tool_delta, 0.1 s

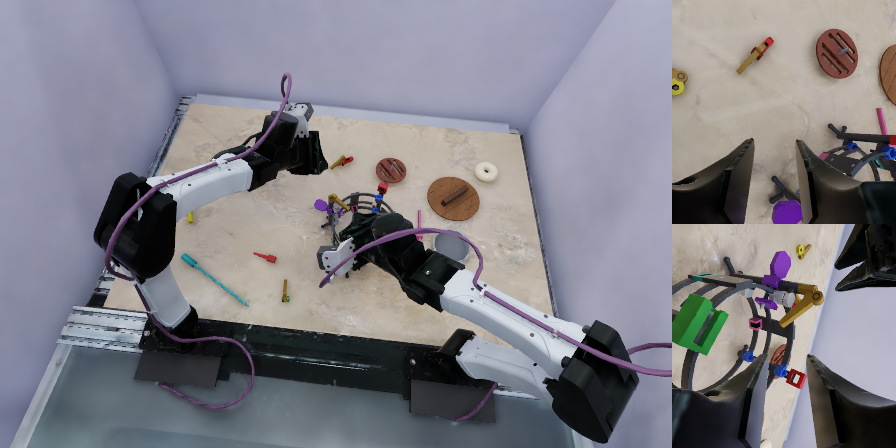R 59 687 368, -58 52 63, -18 -83 52, 31. L -30 714 558, 50 56 65, 86 -38 -34, 35. Camera 864, 2 88 47, 100 -2 0

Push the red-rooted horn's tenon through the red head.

R500500500500500500501 L506492546486480549499
